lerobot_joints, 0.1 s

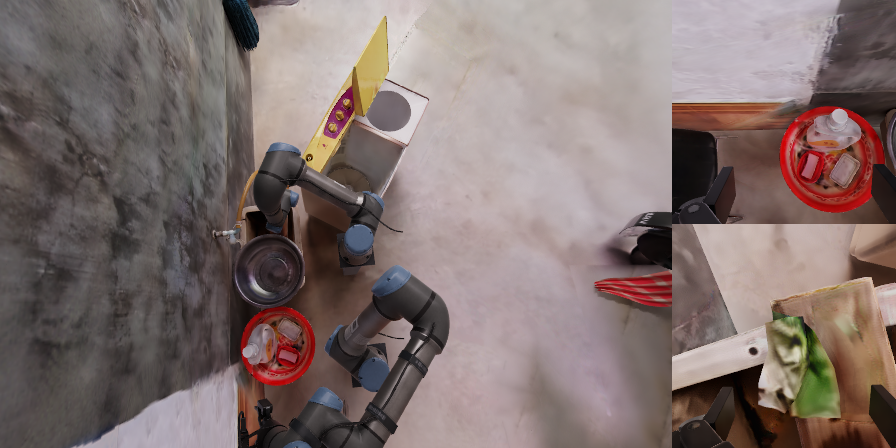R joints -115 -149 -116 0 92 82, 415 -581 527, 8 0 -100, -95 32 -8, 88. L joints -45 -53 -111 -84 70 41, 375 308 1202, 48 -1 -88, 0 -100 1, 88. Camera 116 -1 2259, -2 -25 -97, -100 10 0
{"right_j1.pos": -115.4, "right_j2.pos": -149.1, "right_j3.pos": -116.1, "right_j4.pos": -0.4, "right_j5.pos": 91.8, "right_j6.pos": 82.4, "right_grip.pos": 100, "left_j1.pos": -45.1, "left_j2.pos": -53.4, "left_j3.pos": -111.5, "left_j4.pos": -84.2, "left_j5.pos": 69.6, "left_j6.pos": 40.5, "left_grip.pos": 100}

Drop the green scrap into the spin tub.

{"right_j1.pos": -115.4, "right_j2.pos": -149.8, "right_j3.pos": -115.7, "right_j4.pos": -0.1, "right_j5.pos": 91.8, "right_j6.pos": 82.4, "right_grip.pos": 100, "left_j1.pos": -45.1, "left_j2.pos": -53.4, "left_j3.pos": -111.5, "left_j4.pos": -84.2, "left_j5.pos": 69.6, "left_j6.pos": 40.5, "left_grip.pos": 100}
